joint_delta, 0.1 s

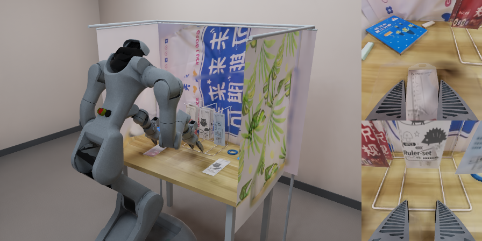R joints -49 3 -27 -101 31 -58 -43, 537 10 22, 62 6 -78, 9 -100 -1, 67. L joints 75 13 3 -128 -40 59 38, 436 242 17, 61 10 -79, 15 -99 0, 82. Camera -992 -1146 915, 72 61 -34, 65 -76 0

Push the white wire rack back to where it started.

R488495498475499494495512 L501501500500500499499499
